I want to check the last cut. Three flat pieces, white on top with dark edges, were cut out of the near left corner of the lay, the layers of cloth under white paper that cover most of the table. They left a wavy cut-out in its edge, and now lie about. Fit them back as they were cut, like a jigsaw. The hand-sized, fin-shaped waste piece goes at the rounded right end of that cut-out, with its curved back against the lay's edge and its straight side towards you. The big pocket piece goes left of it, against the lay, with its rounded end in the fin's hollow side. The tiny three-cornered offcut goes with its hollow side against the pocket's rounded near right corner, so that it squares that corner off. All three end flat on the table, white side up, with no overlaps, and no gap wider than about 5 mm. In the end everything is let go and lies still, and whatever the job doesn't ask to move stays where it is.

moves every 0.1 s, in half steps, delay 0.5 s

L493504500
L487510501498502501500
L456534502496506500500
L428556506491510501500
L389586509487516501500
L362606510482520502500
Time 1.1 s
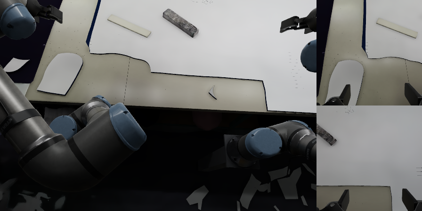C567 R629635383503588548600500494087 L401639396506589545600497493088

L343620510481524503500
L331630510481526503500
L326634509480526506500
L323636509480526506500
L321638510480526506500
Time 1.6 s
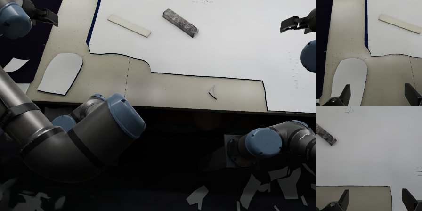C567 R629635383503588548600500494087 L392646397507591541599497489088

L320638508480526506500
L318638509480526506500
L318636509481526507500
L319636511479526508500
L319638511480526510500
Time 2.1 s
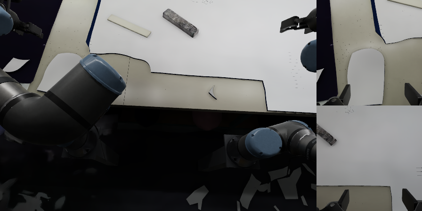C567 R629635383503588548600500494087 L366665399509595530597498476088

L318638512480526510500
L318638512480526510500
L318638512483526511500
L318638512483528511500
L319636511483528511500
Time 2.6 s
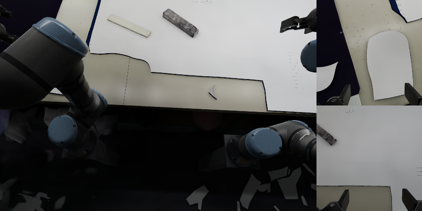C567 R629635383503588548600500494087 L339686401509598519593498463088

L319636511481528512500
L336624510484524512500
L352614509486522511500
L390600506491516508500
L422588504494510506500
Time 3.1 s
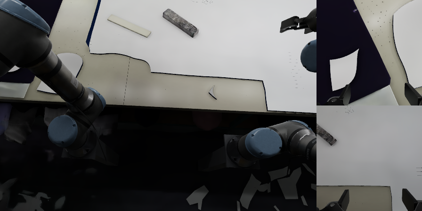C567 R629635383503588548600500494087 L312706402506599508587499451088

L453572501495506503500
L474558500
L486538500
L493524500
L496514500
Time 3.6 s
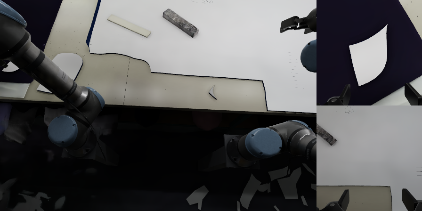C567 R629635383503588548600500494087 L290723404501600501581500441088

L497508499
L498504501
hold
hold
hold
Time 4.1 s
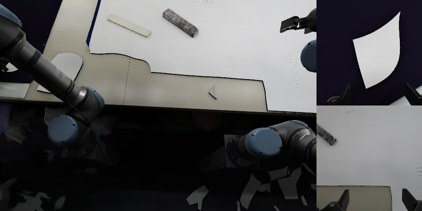C567 R629635383503588548600500494087 L287730404500600500580500440088

hold
L505504504
L510508508
L523520521
L537532531
L537536531
L534534528
L523534518
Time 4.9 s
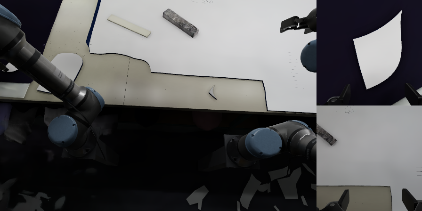C567 R629635383503588548600500494087 L287730404500600499580500440088

L516536511
L510534505
L507532503
L504522500500500500486
L504516500500500500486
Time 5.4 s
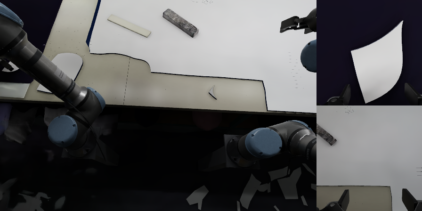C567 R629635383503588548600500494087 L291734408500600500580500440088

L502510499500500500486
L502506499
L502504499500500500494
L503504498
L503502498
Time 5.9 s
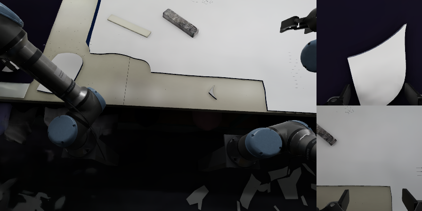C567 R629635383503588548600500494087 L292739409500600500580500440088

L503498498
L503476498
L502454499
L502446499
L498442501
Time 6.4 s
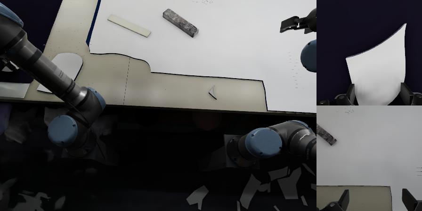C567 R629635383503588548600500494087 L292739409499600500580500440074

L497454502
L497468502
L497478502
L497486502
L497488502
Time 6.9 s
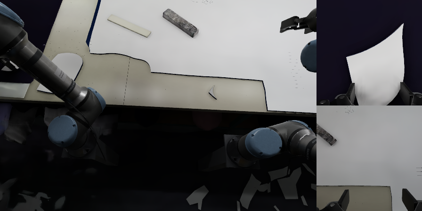C567 R629635383503588548600500494087 L293736409500600499580500440074

L498490501
L498494501
hold
hold
hold
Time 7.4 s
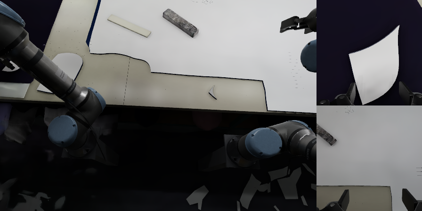C567 R629635383503588548600500494087 L292732409500600499580500440074

hold
hold
L501508502500500500514
L503512505500500500514
L507522507500502500514
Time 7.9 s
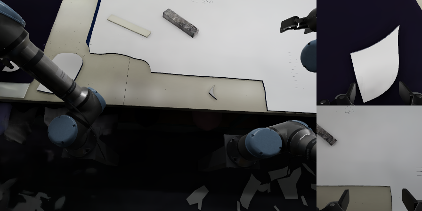C567 R629635383503588548600500494087 L292731409500600500580500440074

L510534512499502498514
L511534510499502498506
L509530506
L507530503
L504534502
L503532501
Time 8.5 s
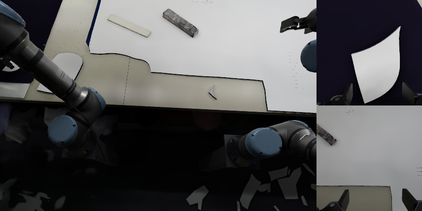C567 R629635383503588548600500494087 L292732410499600500580501440087

L503532501
L503524498500500500486
L503518498500500500486
L503514498500500500486
L503510498
